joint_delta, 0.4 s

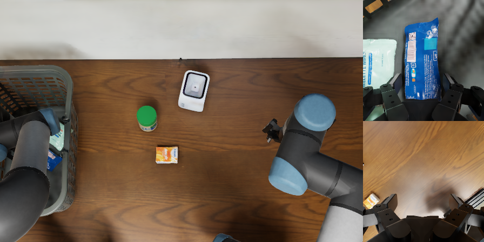R joints -205 -117 115 -88 -91 17, 328 -260 349, 0 -2 -100, -67 -74 2, 85. L joints -161 -67 113 -121 -99 144, 416 495 53, -18 -23 -96, -82 57 2, 67. Camera 44 9 1412, 32 0 -95, -1 -100 0

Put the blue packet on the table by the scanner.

L501505503493500501499
